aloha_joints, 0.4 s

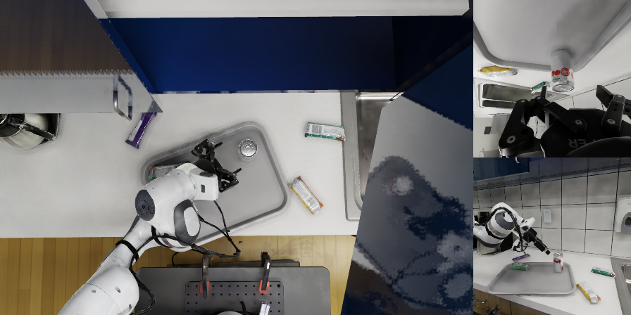R joints -82 -51 104 -148 22 169 61, 521 -3 133, 41 -56 -71, 81 58 1, 88. Camera 360 -14 1414, 12 -1 -99, 0 -100 1
[-1.434, -0.887, 1.814, -2.591, 0.390, 2.953, 1.070, 1.00]

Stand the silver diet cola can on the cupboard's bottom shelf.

[-1.427, -0.920, 1.815, -2.596, 0.397, 2.948, 1.077, 1.00]
